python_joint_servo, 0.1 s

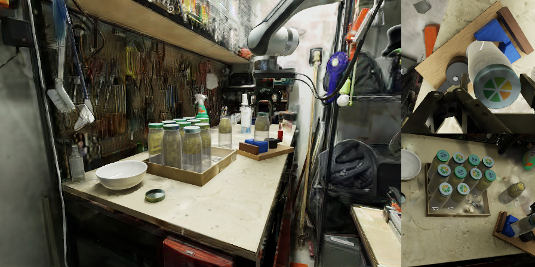R joints -12 11 -29 -108 6 119 24, 471 -378 174, 0 0 -100, 93 37 0, 63. Camera 311 492 262, 46 -87 -19, -88 -47 -1
arm.servo_j([-0.209, 0.185, -0.499, -1.889, 0.109, 2.076, 0.425])
arm.gripper.move(0.063)

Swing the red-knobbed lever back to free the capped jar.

arm.servo_j([-0.213, 0.165, -0.504, -1.823, 0.097, 2.000, 0.409])
arm.gripper.move(0.064)
